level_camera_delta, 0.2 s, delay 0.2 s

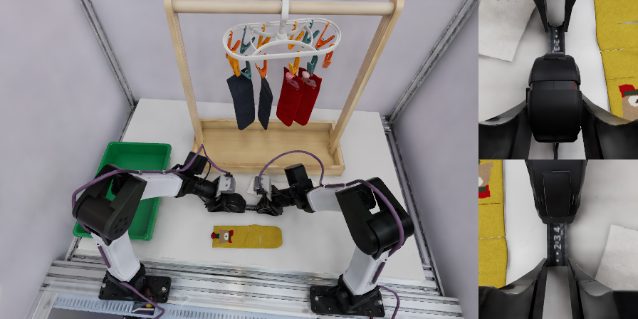R 62 871 382, -84 54 8, 10 0 100, 21. L -39 850 391, 85 53 -8, -10 -1 -100, 43. Camera 889, -1 83 56, 100 1 0

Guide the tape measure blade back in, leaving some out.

R476499505498499504479 L499502498499499501457
